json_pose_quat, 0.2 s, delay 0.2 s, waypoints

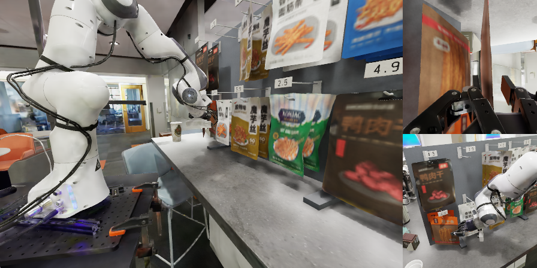R 462 498 186, 27 87 -41, -95 30 0, 34. Camera 316 -531 291, 13 97 -19, 99 -14 -3
{"arm": {"position": [0.462, 0.498, 0.186], "rotation": [0.438, -0.496, 0.676, 0.323], "gripper": 0.034}}

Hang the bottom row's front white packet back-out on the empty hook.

{"arm": {"position": [0.460, 0.497, 0.194], "rotation": [0.438, -0.499, 0.675, 0.322]}}
